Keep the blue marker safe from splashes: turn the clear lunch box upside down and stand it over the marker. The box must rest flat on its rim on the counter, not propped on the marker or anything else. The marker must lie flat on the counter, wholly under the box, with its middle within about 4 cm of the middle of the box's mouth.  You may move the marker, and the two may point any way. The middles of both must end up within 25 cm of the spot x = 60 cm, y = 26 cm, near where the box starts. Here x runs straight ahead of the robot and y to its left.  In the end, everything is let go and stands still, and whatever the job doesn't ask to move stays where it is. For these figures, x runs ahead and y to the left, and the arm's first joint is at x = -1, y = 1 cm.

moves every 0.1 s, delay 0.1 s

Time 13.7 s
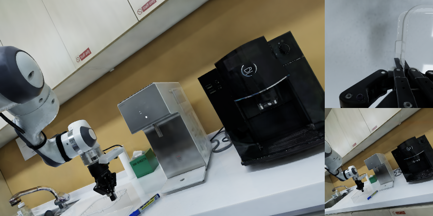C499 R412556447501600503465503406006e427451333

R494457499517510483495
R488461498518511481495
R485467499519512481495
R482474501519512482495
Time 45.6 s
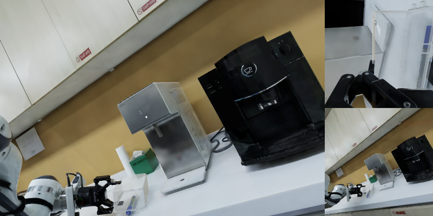C499 R428552438594534499466594501077e396469339

R492502504
R494501504
R496501504
R497500502
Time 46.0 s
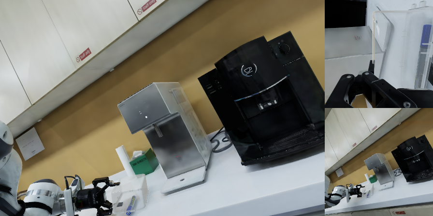C499 R426553438595532498468595501077e394472340

R499500501
hold
hold
hold
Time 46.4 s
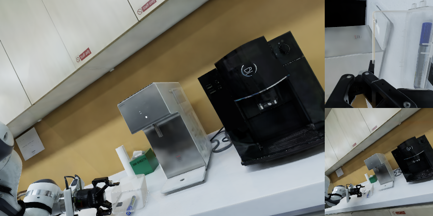C499 R426553439595532498468595501077e394473340

hold
hold
hold
hold
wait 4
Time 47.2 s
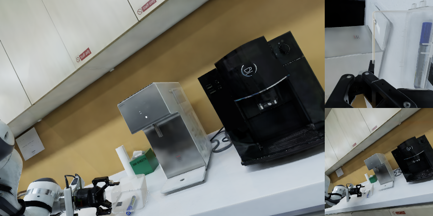C499 R426553439594533498467594501077e395472340

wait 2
R500502499499500500514
R500502499499500500512
R500502499499500500511
R500499499500500499505
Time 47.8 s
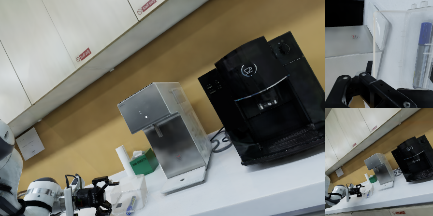C499 R425554439594535498465594500086e395472340

R501495500
R501494501
R501494501
R501494501
R501494501
R501494501
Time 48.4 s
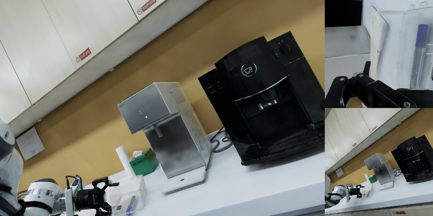C499 R425554438594535498465594500089e395472340

R501495501
R500499500
R499504500501501500500
R498508500
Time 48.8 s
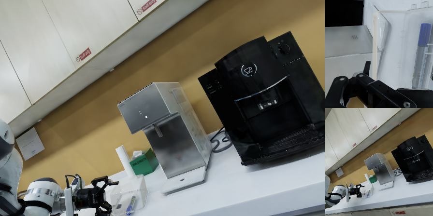C499 R426553438594534498466594500089e395472340

R497511500
R496514500501501502500
R495516500500500503500
R492516501500500505500
R489515501501500506500
R485515501501501508500
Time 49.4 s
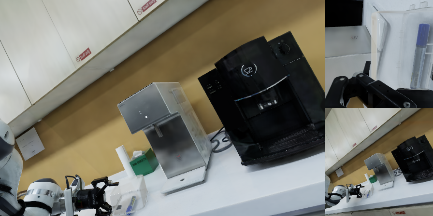C499 R425554438594535498465594500089e395472340

R482514502501501509500
R477512502501501511500
R473510503501501512500
R469494503501500516500
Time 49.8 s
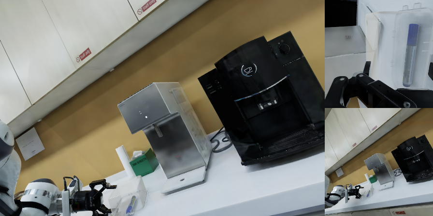C499 R421556438592539498461592500089e395472340

R467478503501500520500
R471462503500500523500
R477452502499500525500
R486465502499499519500
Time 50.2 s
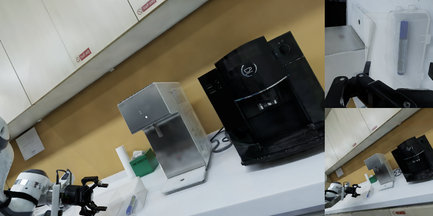C499 R412548439585552498448585502089e396467338

R492483501499499513500
R495503499499499508500
R495516497498498505500
R495519498498498504500
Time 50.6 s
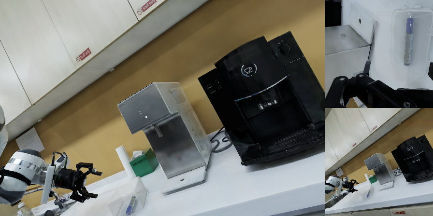C499 R410537439579561498439579504089e400459335

R496516498498498503500
R497510500499499503500
R499505501
hold
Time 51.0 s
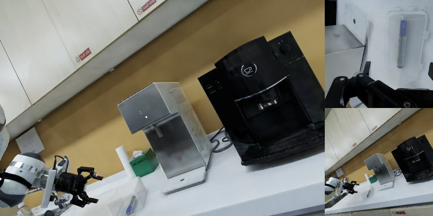C499 R409542439578563498437578501089e400459335

hold
hold
R499498500
R499498500
R499498500
R500498500
R500498500
R500498500
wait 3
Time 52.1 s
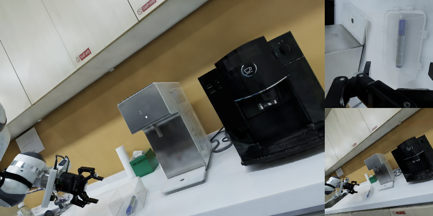C499 R409542439577564498436577501089e400459335

hold
hold
hold
hold
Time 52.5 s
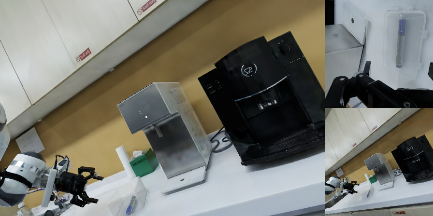C499 R409542439577564498436577501089e400459335

hold
hold
hold
hold
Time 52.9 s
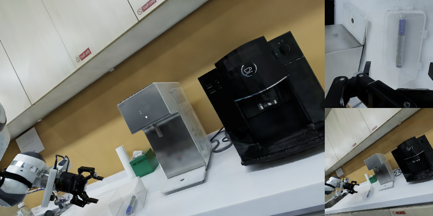C499 R409542439577564498436577501089e400459335

hold
hold
hold
hold
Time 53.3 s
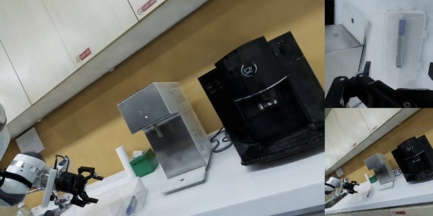C499 R409542439577564498436577501089e400459335

done
